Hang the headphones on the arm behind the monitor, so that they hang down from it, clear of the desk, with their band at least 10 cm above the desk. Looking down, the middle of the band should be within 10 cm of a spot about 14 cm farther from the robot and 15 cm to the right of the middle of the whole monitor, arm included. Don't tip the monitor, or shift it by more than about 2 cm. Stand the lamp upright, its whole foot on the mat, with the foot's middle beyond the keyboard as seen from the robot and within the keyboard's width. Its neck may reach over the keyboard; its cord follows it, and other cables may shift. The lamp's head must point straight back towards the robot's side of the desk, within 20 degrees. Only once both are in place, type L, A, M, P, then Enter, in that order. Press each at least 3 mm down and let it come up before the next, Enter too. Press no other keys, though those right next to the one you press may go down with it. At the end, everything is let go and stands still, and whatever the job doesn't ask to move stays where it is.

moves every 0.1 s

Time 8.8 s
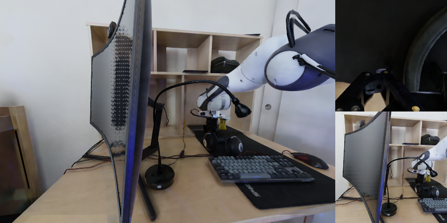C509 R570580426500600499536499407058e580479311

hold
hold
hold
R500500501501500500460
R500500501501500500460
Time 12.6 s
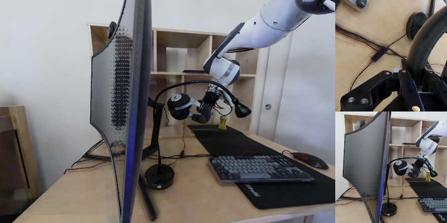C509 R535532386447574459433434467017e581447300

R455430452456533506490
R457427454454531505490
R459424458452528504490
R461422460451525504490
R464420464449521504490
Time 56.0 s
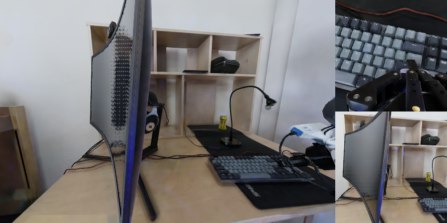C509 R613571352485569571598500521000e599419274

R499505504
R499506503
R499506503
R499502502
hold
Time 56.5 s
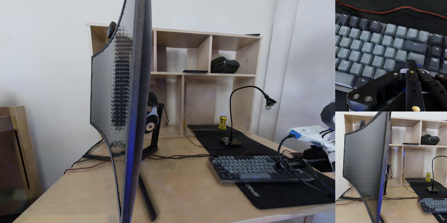C509 R612573353484568571598500521000e599421276

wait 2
R500493500
R500484500
R504469494
R507453489
R514447477
R520445466
R519453464
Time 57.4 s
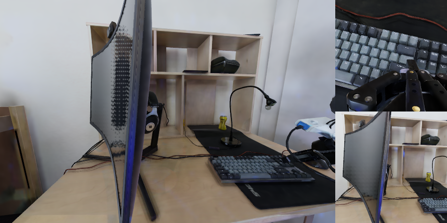C509 R616566351484569571597500522000e600417269

R515462466
R506472475
R500480483
R497485488
R498488491
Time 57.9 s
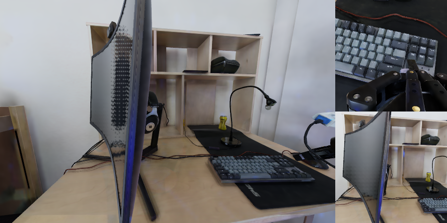C509 R620559345485568572598500521000e602412258

R499488492
R499488492
R499488494
R499489496
R500492498
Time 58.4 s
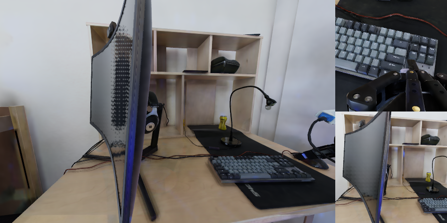C509 R619557343484568571598500522000e602411255

R500496499
hold
R501502500
R501503501
R501503501
R501503501
R501503501
R501503501
R501503501
R501503501
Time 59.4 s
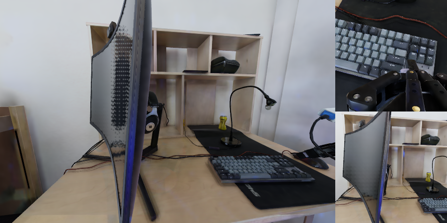C509 R619555342484568572598500522000e602410253

R501503502
R501502502
R501501503
R501500503
R500500502
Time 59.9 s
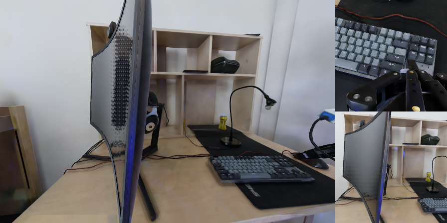C509 R619556342484568571598500522000e602411254

hold
hold
R499499501500500500540
R499499501500500500540
R499499500500500500540
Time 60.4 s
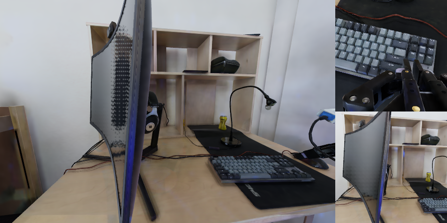C509 R620556343484568571598500522015e602411254

R499500500500500500540
R499500500500500500540
R499500500500500500531
R499500500500500500523
R499500500500500500514
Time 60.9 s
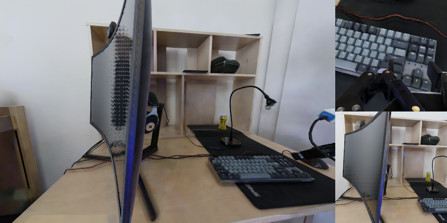C509 R620556343484568571598500522057e602411254

R499500500500500500506
hold
hold
hold
hold
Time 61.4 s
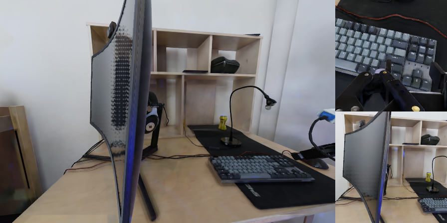C509 R620556343484568571598500522059e602411254

hold
hold
hold
hold
hold
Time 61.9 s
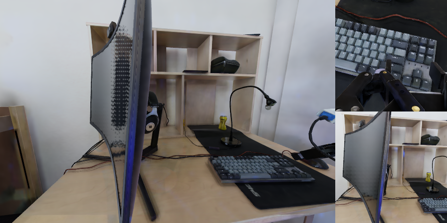C509 R620556343484568571598500522059e602411254

hold
hold
hold
hold
hold
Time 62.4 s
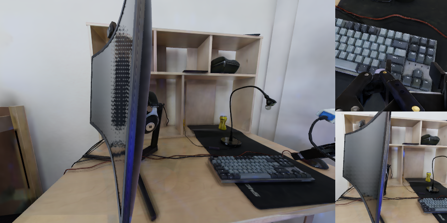C509 R619556343484568571598500522059e602411254

done
